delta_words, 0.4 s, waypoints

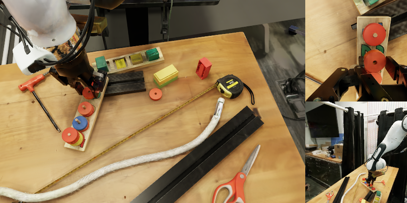R -166 543 307, 7 100 -2, 97 -7 -23, 36. Camera 601, 0 89 46, 100 0 0

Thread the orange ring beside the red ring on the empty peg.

R down 18 near 7 tipaway 6 tipright 1 close 36
